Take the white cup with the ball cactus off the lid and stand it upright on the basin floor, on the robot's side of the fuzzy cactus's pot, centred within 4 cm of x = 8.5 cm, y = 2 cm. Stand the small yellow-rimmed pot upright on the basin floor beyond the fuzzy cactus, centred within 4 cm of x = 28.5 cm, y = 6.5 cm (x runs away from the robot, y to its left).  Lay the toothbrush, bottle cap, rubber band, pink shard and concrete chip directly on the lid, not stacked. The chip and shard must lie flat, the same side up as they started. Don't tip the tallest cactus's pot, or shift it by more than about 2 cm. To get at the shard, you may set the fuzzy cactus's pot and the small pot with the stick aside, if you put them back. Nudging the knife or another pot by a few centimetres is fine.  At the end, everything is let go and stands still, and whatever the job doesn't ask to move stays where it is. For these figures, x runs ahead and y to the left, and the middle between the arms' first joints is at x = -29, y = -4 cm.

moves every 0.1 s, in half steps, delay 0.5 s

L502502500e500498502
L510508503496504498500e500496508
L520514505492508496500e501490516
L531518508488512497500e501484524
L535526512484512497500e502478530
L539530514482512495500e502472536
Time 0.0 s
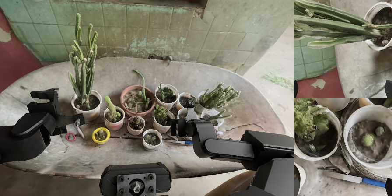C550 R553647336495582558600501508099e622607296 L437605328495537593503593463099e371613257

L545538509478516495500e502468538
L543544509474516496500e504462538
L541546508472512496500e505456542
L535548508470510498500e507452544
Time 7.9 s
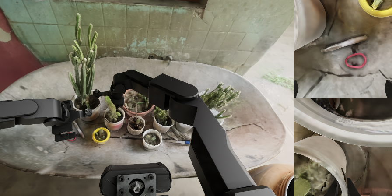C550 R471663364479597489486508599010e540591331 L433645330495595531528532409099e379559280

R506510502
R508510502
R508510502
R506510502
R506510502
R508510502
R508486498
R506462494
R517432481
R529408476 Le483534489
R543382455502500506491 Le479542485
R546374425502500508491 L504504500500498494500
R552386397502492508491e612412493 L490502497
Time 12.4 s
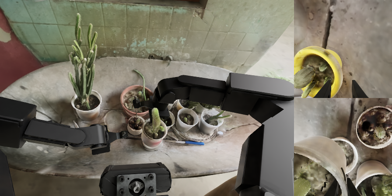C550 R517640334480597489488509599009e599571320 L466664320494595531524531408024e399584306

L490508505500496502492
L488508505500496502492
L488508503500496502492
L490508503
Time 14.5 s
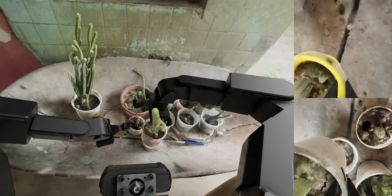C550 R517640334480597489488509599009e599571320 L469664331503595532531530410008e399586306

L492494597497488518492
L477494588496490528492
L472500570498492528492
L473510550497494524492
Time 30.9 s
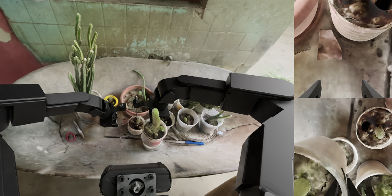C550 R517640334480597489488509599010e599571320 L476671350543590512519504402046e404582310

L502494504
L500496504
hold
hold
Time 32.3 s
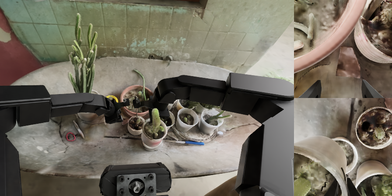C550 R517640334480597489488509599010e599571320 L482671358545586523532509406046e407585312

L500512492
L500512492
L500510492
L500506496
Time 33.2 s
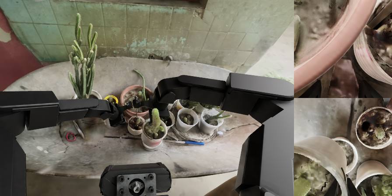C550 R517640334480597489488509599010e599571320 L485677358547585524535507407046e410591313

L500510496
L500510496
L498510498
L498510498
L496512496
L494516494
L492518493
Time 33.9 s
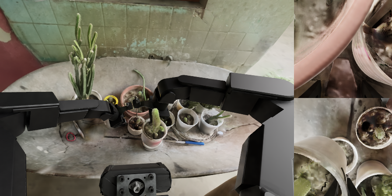C550 R517640334480597489488509599010e599571320 L485678357547585524536506407046e410592313

L489522491
L489522491498500502478
L489522491498498502478
L487522491498498504487
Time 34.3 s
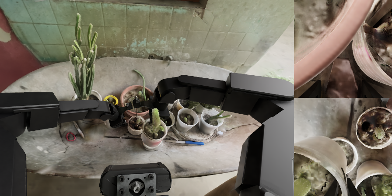C550 R517640334480597489488509599010e599571320 L486678357548585524536507407046e410592313

L483526487496500506495e498512496
L485524485496500504500
L485522487
L487522487
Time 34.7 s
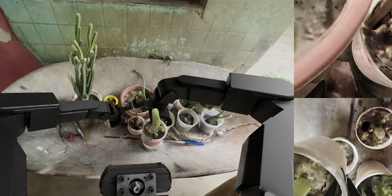C550 R517640334480597489488509599010e599571320 L486678358549583525535507407033e410592313

L489522485
L489522487
L489522485
L489522487
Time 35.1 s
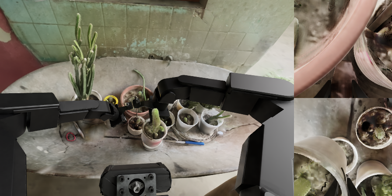C550 R517640334480597489488509599010e599571320 L486678358549583526536508407023e410593313

L489522487
L489522487
L489522487
L489522487
L493516490490500503507
L498510494484500499507
L492510498488500501505
L490510501
L488510493
L483510487
L477508479
L474508470
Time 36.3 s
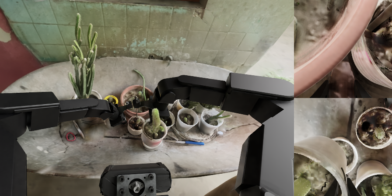C550 R517640334480597489488509599010e599571320 L486678357550584520535502406029e410593313

L468508462
L464508462
L465508460
L465510460
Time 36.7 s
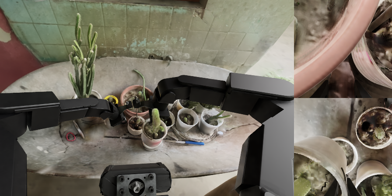C550 R517640334480597489488509599010e599571320 L486678357550584520535501406029e409592312

L474510470
L483510479
L491506487
L491506487
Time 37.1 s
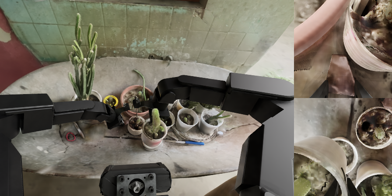C550 R517640334480597489488509599010e599571320 L483677353550584520535502406029e405592310

L491506489
L491506489
L489506491
L492506493
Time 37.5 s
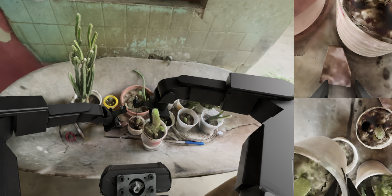C550 R517640334480597489488509599010e599571320 L480678350550584520535501406029e403592308

L492506496
L494506496
L494506496
L498492500500504506500
L502478504498506508500
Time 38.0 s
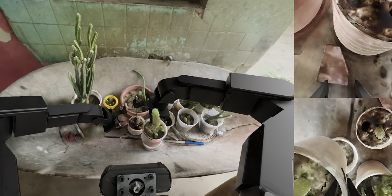C550 R517640334480597489488509599010e599571320 L480678349550584520535501406029e402591308

L511478513501516514513
L524482525503522516513
L530488538505518514512
L528496538507514510506
L516496529506506504500
L509492521
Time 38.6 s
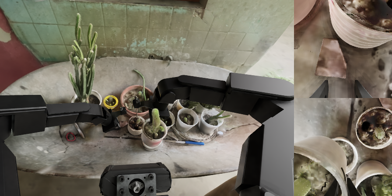C550 R517640334480597489488509599010e599571320 L478678347545588516531501405032e403590309

L509492517
L509492515
L509492515
L509492515
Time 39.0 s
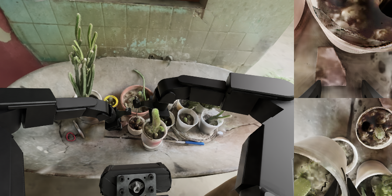C550 R517640334480597489488509599010e599571320 L481678349539591511519504402046e409587313

L509492513
L507492510
L506494506
L506494504
L506494502
L504494502
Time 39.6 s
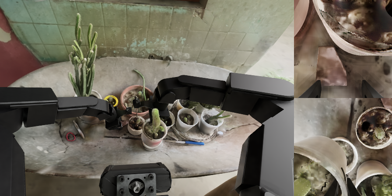C550 R517640334480597489488509599010e599571320 L481678351539591512519505402046e410587313

L502496500
hold
hold
L504496502500502492500
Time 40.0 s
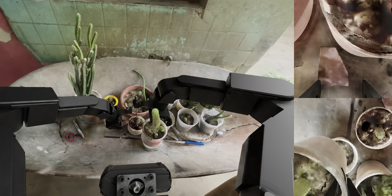C550 R517640334480597489488509599010e599571320 L481678352538591513520505402046e410587314

L508494507501502486500
L503498518502498492500
L499504520
L499508512
L504508504
L504508498
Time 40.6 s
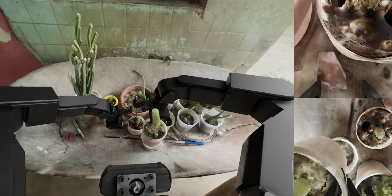C550 R517640334480597489488509599010e599571320 L483677352542590512518504402046e411587314

L502508496
L502508496
L502508496
L502508496
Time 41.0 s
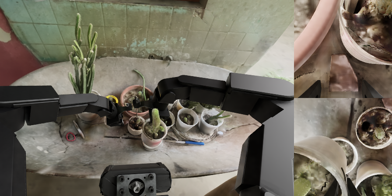C550 R517640334480597489488509599010e599571320 L483676355544589513519505402046e411587314

L502504498
hold
hold
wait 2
L500504498
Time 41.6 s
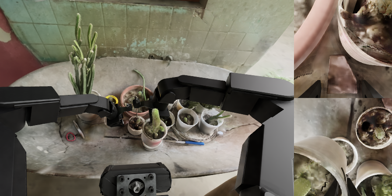C550 R517640334480597489488509599010e599571320 L483677355544589513520505402046e411588314

L500506498
L500508498
L500508500
L498508498
L498508498
L494510496
L492514495e492516495
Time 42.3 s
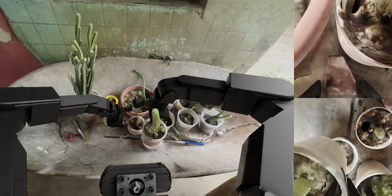C550 R517640334480597489488509599010e599571320 L483678354544589513519505402046e411588314

L490518493e490518493
L487520491
L487518489498498500476
L489518489496498502476
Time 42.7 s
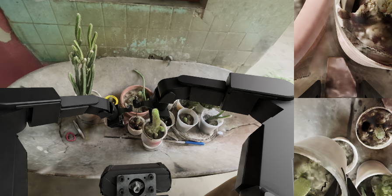C550 R517640334480597489488509599010e599571320 L484678354545589513519505402046e412589314

L488518493498498502487
L486516495498498502490
L484518493498496502490
L486518493498496502490
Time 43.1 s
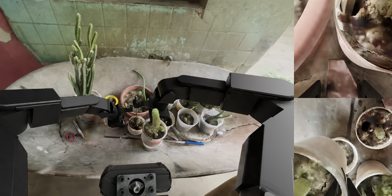C550 R517640334480597489488509599009e599571320 L484678355545588513518506402042e411590314

L486518493
L486516493
L486518493
L486516493
L486518493
L486516493
L486518493
L486516493
L488498493
L492478493
L468474468
L445472445
L413476423498504500490
L404480412498508500490
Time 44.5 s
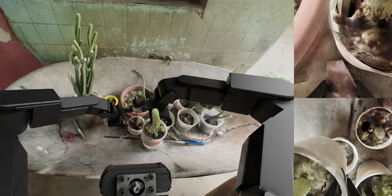C550 R517640334480597489488509599009e599571320 L485678354546588513518506402034e410590313

L407486420496520500490
L414492433494530498490
L420494465498534500490
L419494481498534502490
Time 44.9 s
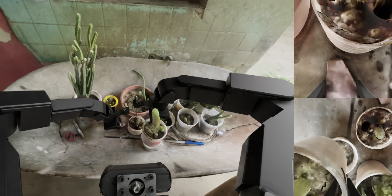C550 R517640334480597489488509599009e599571320 L479676348545588513519505402034e404588309

L428500498498520502490e481494479
L446502505498510502490e483502483
L472506506
L484516503
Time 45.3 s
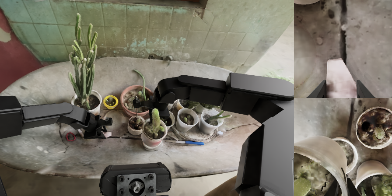C550 R517640334480597489488509599009e599571320 L463674332548588501498503400034e391584299

L490510499
L492504498
L494500500
L494500500
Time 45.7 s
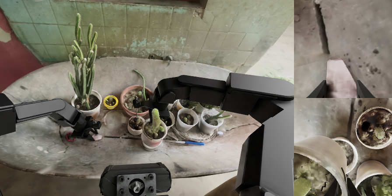C550 R517640334480597489488509599009e599571320 L453674330547588492481501402034e388583297

L494500500
L494500500
L494500500
L494500500
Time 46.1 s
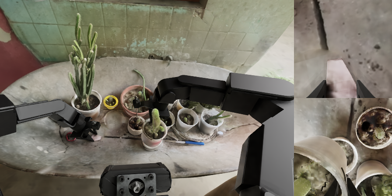C550 R517640334480597489488509599009e599571320 L452676330547588492481501402034e388584297

L494500500
L494500500
L496500500
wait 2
R476494501 L498500500500500502514
R450488503 L498500500500500502511
R404478504 L488482497500500500508
R368470506 L476464493
R355478519 L449448483
R359492529e362488537 L436440468504502502500
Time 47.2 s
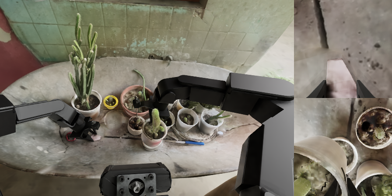C550 R517640335480597489488508599009e597571321 L452676330547588492482501402035e388583296

R387532553500506502491e379512527 L431452480503516518492
R414564569502510500491 L436460502500528532492
R447588583502512498491 L462468538502534540486
R463598578498510496491 L472476560507536546491
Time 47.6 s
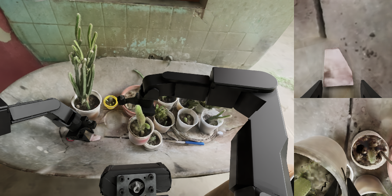C550 R500637335481597489488509599009e584570326 L447673330547588492483500401043e385581294

R469584578498506496491 L487486547506528536491
R471568584 L494490534505518524500e532492532
R472552572 L495496514501510512500e513500515
R477548553500508498491 L507496512
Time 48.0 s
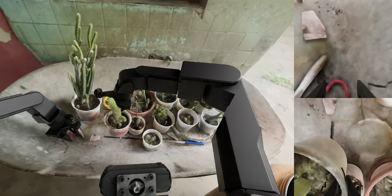C550 R480642346478597491489506599010e562572331 L431664326531594487473496404033e381574287

R484540527 L510500505
R487532509 L512500505
R492520498 L512500505
R492512495 L512500503
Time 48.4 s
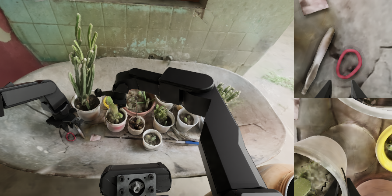C550 R475657360479597490491508599010e548582332 L426662333507599486459491409022e388569295

R487510491 L510500503
R485510489 L506500502
R485510489 L504500500
R489506489
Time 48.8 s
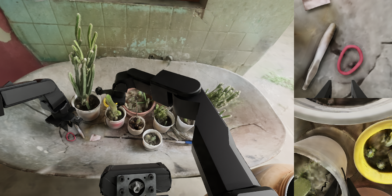C550 R473662367479597491494508600010e541586332 L425662334507599487459490409022e388569295

R491506491
R498506494
R498506494
R498506494
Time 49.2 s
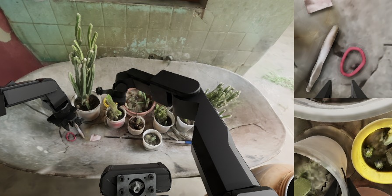C550 R473663367479597492494507600010e540587332 L426662334507599487458491410022e389569296

R498506494
R498504496
R498504496
R498504496
R498504496
R498504496
R498504496500500500517
R498504496500500500517
R500502494498498500515
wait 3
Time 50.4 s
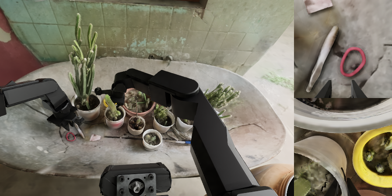C550 R472663367479597492494507600010e539587331 L426662334507599487458491410022e389569296

hold
R508476505
R514452507
R525418515 L502520498
